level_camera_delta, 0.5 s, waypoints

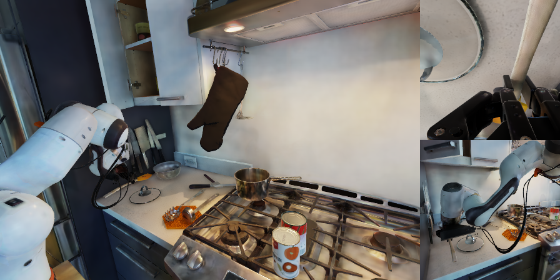R -519 505 1139, 22 88 42, -87 -2 50, 17. Camera 573, -2 25 97, 100 9 0

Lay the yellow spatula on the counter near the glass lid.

R499537518497499499483
